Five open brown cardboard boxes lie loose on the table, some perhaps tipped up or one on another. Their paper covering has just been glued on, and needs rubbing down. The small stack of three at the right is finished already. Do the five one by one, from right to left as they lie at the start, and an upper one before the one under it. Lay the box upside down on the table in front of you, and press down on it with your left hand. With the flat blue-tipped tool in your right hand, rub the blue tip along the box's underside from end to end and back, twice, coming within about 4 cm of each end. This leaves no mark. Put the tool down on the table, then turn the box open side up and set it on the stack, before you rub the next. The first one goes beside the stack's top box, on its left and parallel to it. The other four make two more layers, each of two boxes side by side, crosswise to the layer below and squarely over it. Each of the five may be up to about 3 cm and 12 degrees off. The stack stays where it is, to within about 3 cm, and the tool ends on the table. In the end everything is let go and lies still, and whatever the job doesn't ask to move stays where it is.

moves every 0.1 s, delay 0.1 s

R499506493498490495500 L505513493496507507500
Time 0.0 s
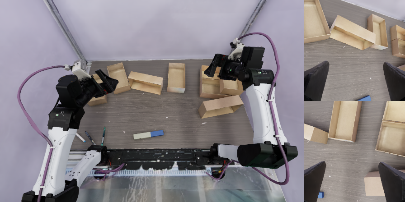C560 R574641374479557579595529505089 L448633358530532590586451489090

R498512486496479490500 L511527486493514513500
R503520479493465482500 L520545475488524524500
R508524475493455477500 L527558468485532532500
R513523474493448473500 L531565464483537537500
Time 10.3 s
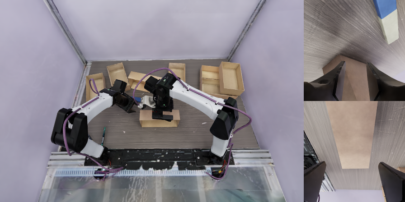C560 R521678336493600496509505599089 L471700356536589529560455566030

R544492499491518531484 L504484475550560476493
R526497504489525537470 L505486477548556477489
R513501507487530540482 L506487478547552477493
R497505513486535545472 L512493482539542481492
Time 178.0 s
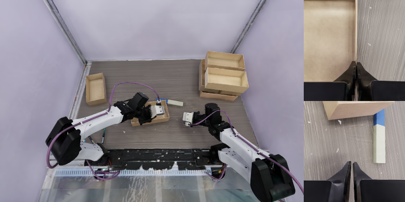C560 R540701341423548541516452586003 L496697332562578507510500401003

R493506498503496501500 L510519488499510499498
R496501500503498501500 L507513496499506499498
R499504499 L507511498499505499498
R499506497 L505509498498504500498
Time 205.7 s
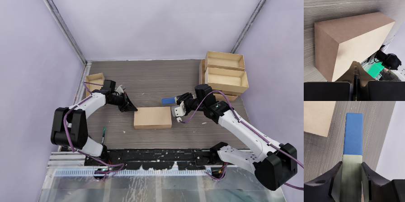C560 R530675356429559539478429567031 L473693352572568514564428528000

R477526526453506534490 L478504480485484503500
R479532525452506534490 L477506480485484503500
R481536522456506531490 L477507480485484503500
R483537520460505528490 L479507481486485504500
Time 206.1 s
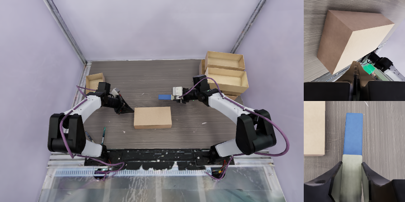C560 R527688367417550524505464593031 L468692349570570516559431542000

R487538512470503522490 L481509483488486503500
R490538505478501516490 L484511485490488503500
R493532499488499510490 L486515490492489503500
R495528495495498505490 L489518494495491503500
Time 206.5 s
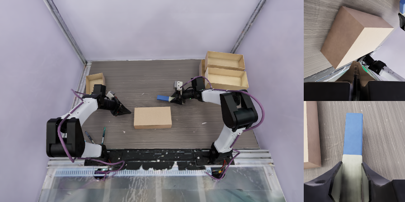C560 R526704373410541518517495598031 L464693347568571519555434552000

R496520492497497503490 L493521496497493503500
R497516489497497502490 L496523497498494502500
R498512486495497502490 L498525497498495502500
R498509484494497501490 L499527496497496502500
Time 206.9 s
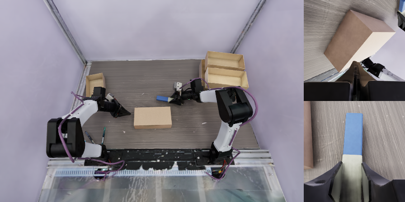C560 R525708375410539518518495598031 L463696347567571521553435554000

R499508481492497501522 L499527495497497502500
R500507479491497501522 L499525494497498502500
R504498477485500500521 L500524494497498502500
R508489475480503500500 L500523493497498502500
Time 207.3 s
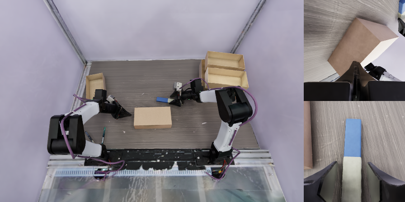C560 R525709375410539518518496598051 L463701348567571521552435555000

R517482470470512499500 L500522492496498502500
R523474469463520498500 L499520491495498503500
R527478464453529497500 L499517491495498503500
R529489457444535495500 L498516490495498503500
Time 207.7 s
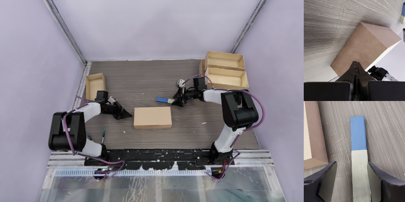C560 R530702371412542520529516594052 L464705348567571521553434554000

R527502453437539495491 L497514490495497503500
R525510449433541495491 L497513489495497503500
R517514449433542495484 L497512490495497503500
R511514450434543495490 L497512490495497503500
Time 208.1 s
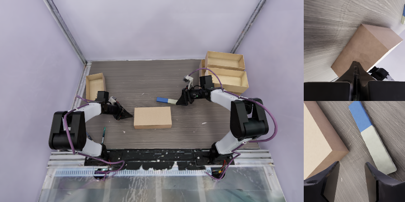C560 R537697364420554527557554562043 L464705347567571521553435554000

R502514454437542497484 L497512490495498503500
R496515459440541498490 L497510491496498502500
R488519461445537498484 L498506495497499501500
R484523462449533498490 L499503498
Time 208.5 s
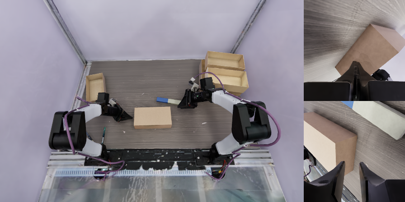C560 R537698356430567525570572502024 L464708345565573519553437557000

R483528465459525497486
R484532469467518497492
R489532474477510496487
R492530479484504496493
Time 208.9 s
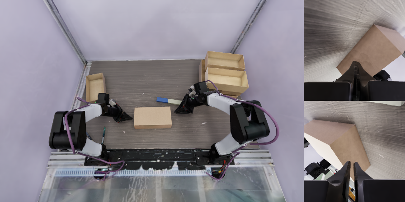C560 R531703350434573516565567463006 L464709345565574519553438558000

R497522483490501497500
R499516486493500497500
R501513485494500497500
R502512485494499497500
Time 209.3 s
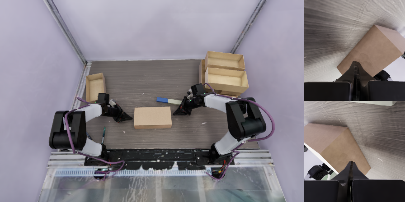C560 R530706349434574514564564457000 L464709345565574519553438558000

R502513484494499497500
R502512483494499497500
R502511485494499497500
R501508490496499498500
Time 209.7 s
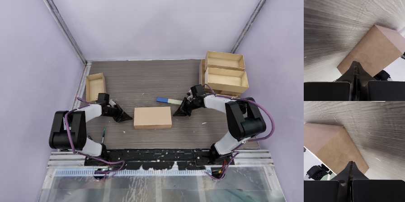C560 R530708347435575512564563456000 L464709345565574519553438558000

R501504495497500499500
R501502496
R501501497
R501500497
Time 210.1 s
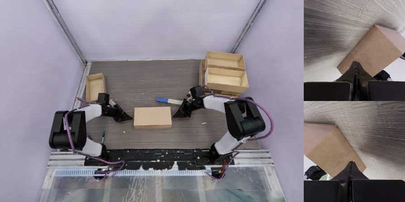C560 R530709346436576510565561455000 L464709345565574519553438558000

hold
hold
hold
hold
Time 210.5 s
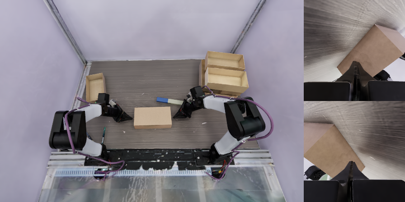C560 R530709345436576509565560454000 L464709345565574518553439558000

L500498501
hold
L500498501
R495498504501501500500 L504499505501498501500
R491497507502503499500 L507500508501497501500
R487495507502503499500 L510499506501496501500
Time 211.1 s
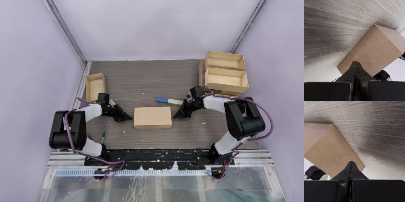C560 R530710345436577509565560453000 L464709345565574518553439559000

R484493507503502500500 L511499505502496502500
R485489505502502500500 L510497500501496502500
R487485503501501500500 L509496496500497503500
R486482503 L510493494
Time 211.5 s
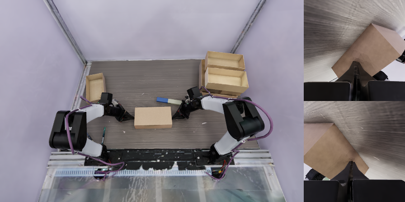C560 R527710343439579508566556450000 L467708345564575518553440560000

R483479503503499503500 L512492492
R483477502503497504500 L511489490499501497500
R482475502503496506500 L511487487497502495500
R482462502503496507500 L511476485496503495500
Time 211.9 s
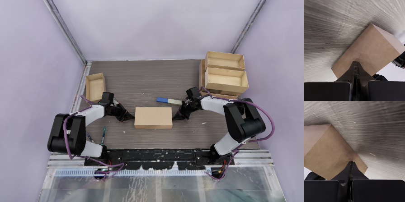C560 R528710341443582506568551448000 L468707345560577520554442561000

R482450505504496508500 L512464486496503494500
R480432509510492513500 L514446490504509492500
R477421512516488517500 L516435493511514489500
R474421517530480525500 L517435496525525484500
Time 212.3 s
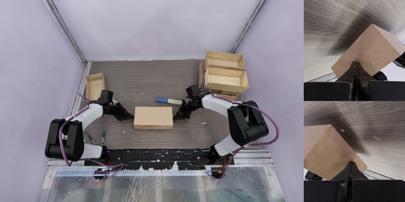C560 R528703340444583504570550449000 L468700344560578519556443560000

R472424521542473533500 L519438496536535480500
R472434519558465537500 L519453497551545479500
R473442519571459538500 L517466499563550479500
R475454510579454530500 L517474499573552485500
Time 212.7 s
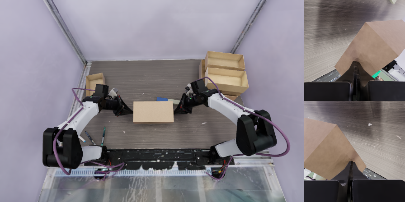C560 R527691344432572518569570481000 L469687346571566524562425524000

R476459507584452521500 L515480497579551491500
R479462510588453509500 L514485495580547500500
R482463513590454500500 L512485495580544506500
R483464510591455494500 L510487497580539512500
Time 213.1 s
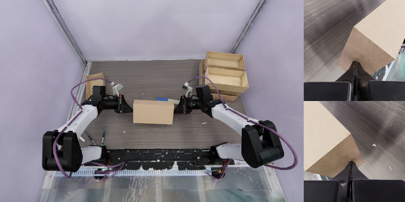C560 R526690345419551529558564550000 L470684347584547527554433449000

R483467507590456490500 L509490498580536517500
R484470504590458488500 L508493496578534520500
R484471505590459486500 L507496497577531522500
R484471506589459485500 L506499497573530526500
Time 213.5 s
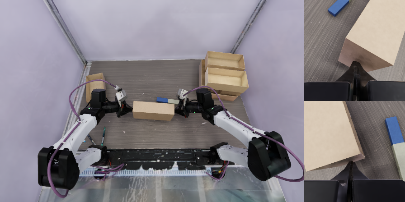C560 R526688344415544530533501594000 L470682347586540531535496406000

R484469507589459484500 L504502498571528529500
R484470507585461484500 L504505497563527531500
R484471505581462485500 L503509495557526532500
R484479505568467489500 L504511498548522527500
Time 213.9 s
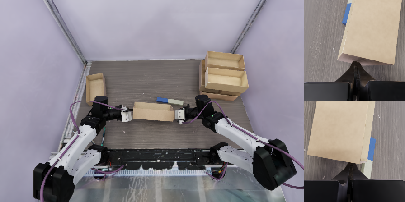C560 R526689344415544528493437577000 L471682346584542534504559419000

R484486505557472493500 L505515500540518522500
R484492503542479498500 L505522499527513514500
R484498501530484502500 L505523499519509508500
R485498498520490506500 L505522495512506501500
